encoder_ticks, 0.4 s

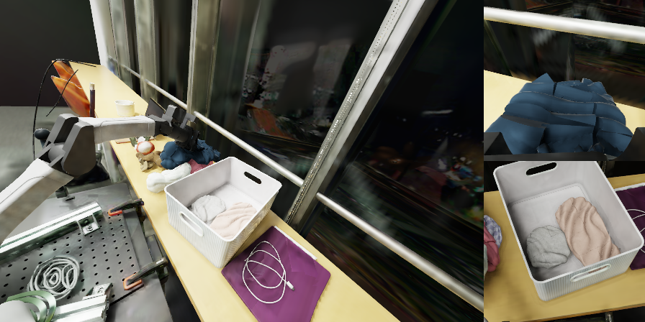R joints 28 145 138 -23 2 1, 599 316 155, 78 38 -50, 44 -90 1, 45. Camera 300 -398 566, 59 65 -49, 80 -56 21
2370,3700,3622,1788,2072,2057,45

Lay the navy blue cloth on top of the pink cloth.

2370,3689,3560,1840,2071,2060,60
